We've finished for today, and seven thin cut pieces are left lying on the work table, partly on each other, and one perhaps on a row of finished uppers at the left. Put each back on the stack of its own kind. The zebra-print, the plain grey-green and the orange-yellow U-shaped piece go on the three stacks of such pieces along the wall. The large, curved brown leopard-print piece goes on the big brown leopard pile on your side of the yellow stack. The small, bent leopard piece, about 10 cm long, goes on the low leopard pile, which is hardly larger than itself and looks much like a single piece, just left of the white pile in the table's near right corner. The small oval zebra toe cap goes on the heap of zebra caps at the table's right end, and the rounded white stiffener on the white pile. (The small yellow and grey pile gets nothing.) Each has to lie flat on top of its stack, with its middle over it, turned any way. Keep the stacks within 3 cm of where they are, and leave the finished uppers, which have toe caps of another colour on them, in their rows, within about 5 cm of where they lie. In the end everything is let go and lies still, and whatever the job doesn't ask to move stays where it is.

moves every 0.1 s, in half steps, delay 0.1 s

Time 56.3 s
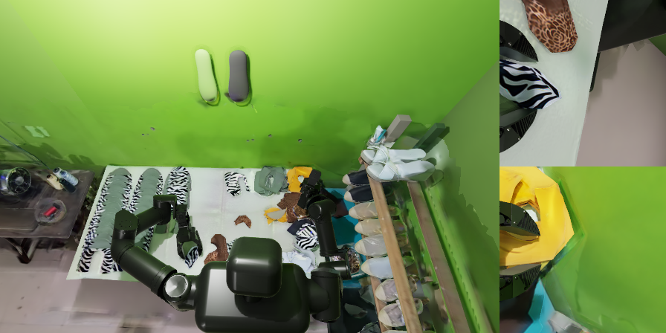C558 R581818424533563571591500458040e582792303 L426831322514573433402499479065e379741318

L500466500499500498494
L500450500499500498494
L499466502502500499504
L500488500
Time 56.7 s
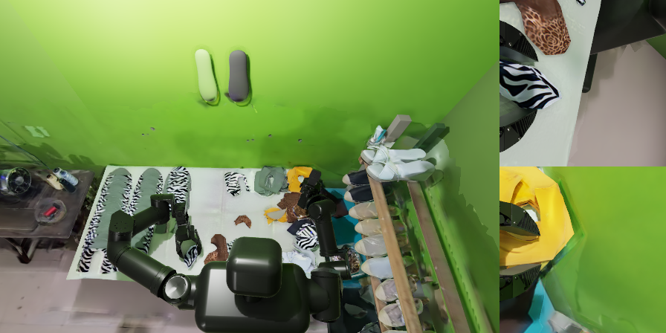C558 R581818424533563571591500458040e582792303 L426824323515573433402500479065e377739316

hold
hold
hold
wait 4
R500498500500502500514 L519492503500498500508
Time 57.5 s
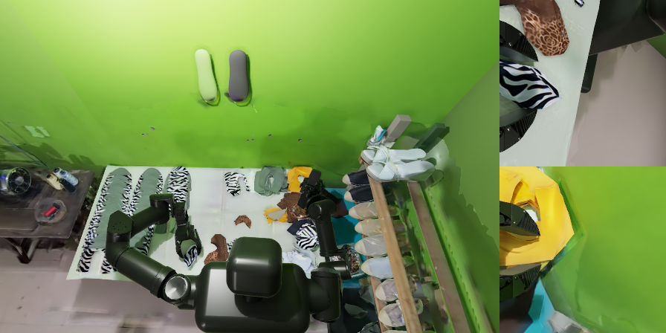C558 R581818424533563571591500458040e582792303 L426824322515573433402500479065e377738316

R500498500500502500513 L539486506
R497478503498498501510 L578482514497490497500
R497458503 L609484521497482497500
R495410512495484503500 L628484524499478496500
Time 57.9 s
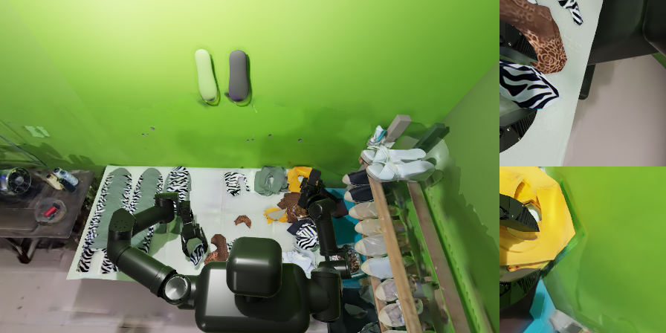C558 R581814424533564570591499458051e582789307 L440821325520571433404500470066e379738319

R490384515486470508500 L634484522498474494500
R498352525483464507500 L637486524496472493500
R497348528479458506500 L637488524496470493500
R495358528480460503500e551342600 L638488521497468495500
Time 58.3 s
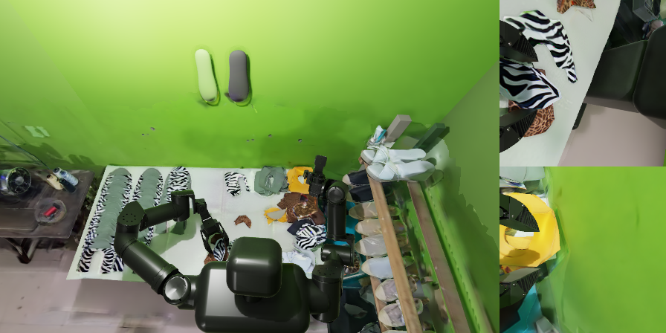C558 R577790426510575565599500486052e587773322 L468819330538569438413503450066e385738326

R497372526482466501500e575320565 L638486519497466495500
R504404515484478496500 L638486519498466492500
R506422513488486495500 L635486518498466492500
R498446509493492498500e518412512 L635486518496464493500
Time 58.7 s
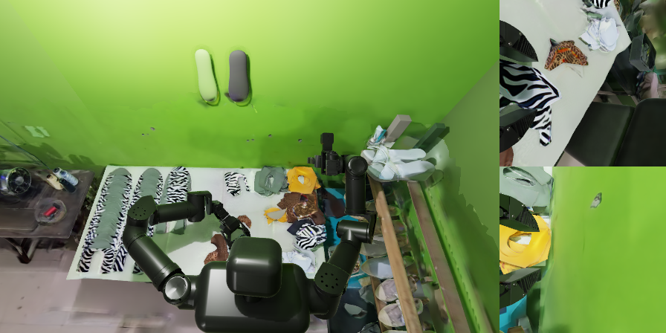C558 R575769429496582557600501506052e596747333 L496817335556566450430505429066e393739333

R506458507 L637486517497464490500
R503484503 L637486517498466492500e554530533
R501494502 L637486517498466492500
Re516484490 L641484516499466490500
